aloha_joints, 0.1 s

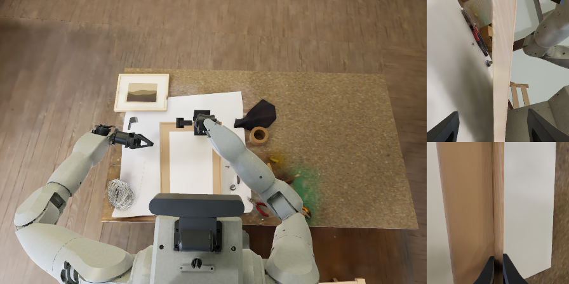R joints -30 -16 44 102 66 -44 87, 582 44 177, 41 18 -89, 91 3 42, 7. L joints 31 56 -56 -73 66 41 84, 497 264 117, -16 -98 -10, -40 -2 91, 57. Camera 75 -28 1284, 35 1 -94, 4 -100 0
[0.536, 0.983, -0.976, -1.275, 1.145, 0.713, 1.464, 0.63, -0.529, -0.283, 0.760, 1.787, 1.157, -0.768, 1.525, 0.08]

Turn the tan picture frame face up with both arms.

[0.517, 0.974, -0.966, -1.326, 1.176, 0.727, 1.409, 0.64, -0.529, -0.282, 0.760, 1.787, 1.157, -0.768, 1.525, 0.00]
